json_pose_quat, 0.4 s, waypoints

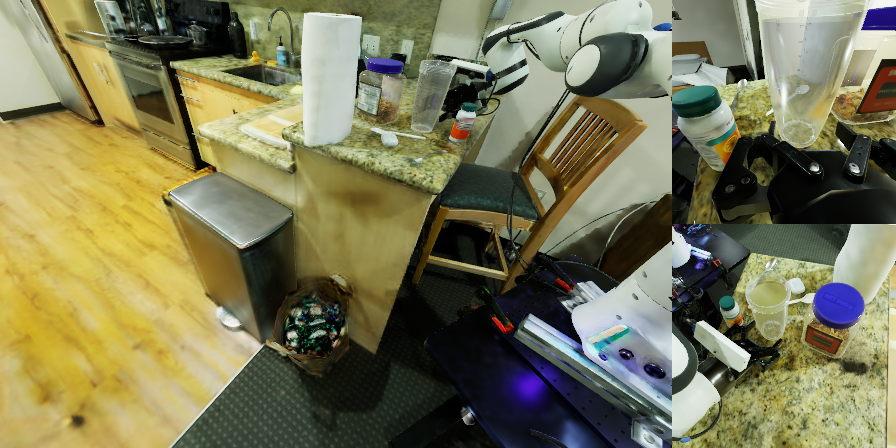R 681 -57 41, -9 94 -31, 100 9 -2, 88. Camera 33 632 319, 66 -38 -65, -46 -89 6
{"arm": {"position": [0.681, -0.057, 0.041], "rotation": [0.437, -0.551, -0.595, -0.389], "gripper": 0.088}}

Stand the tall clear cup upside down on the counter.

{"arm": {"position": [0.671, -0.022, 0.031], "rotation": [0.429, -0.549, -0.605, -0.386]}}
